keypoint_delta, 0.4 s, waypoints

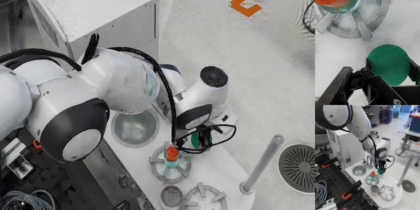R 138 1075 517, 0 100 0, -7 0 100, 56. Camera 1124, 0 86 51, 100 0 0

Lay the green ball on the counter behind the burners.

R509516496493501540500500461
